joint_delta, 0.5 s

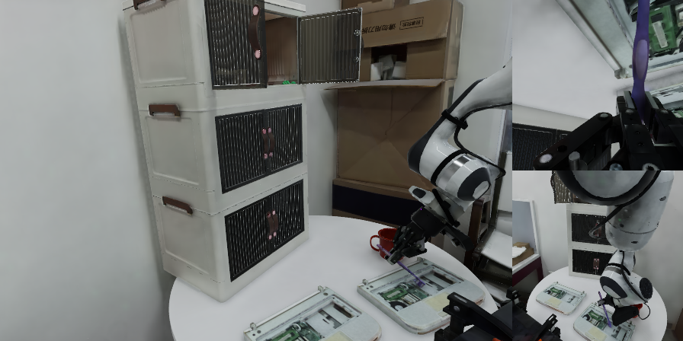R joints -67 62 29 -114 36 156 -140, 474 -193 103, 37 56 -74, -82 57 2, 13. Camera 18 501 580, 82 -50 -26, -53 -84 -6

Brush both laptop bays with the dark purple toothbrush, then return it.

R514524484569488439522488
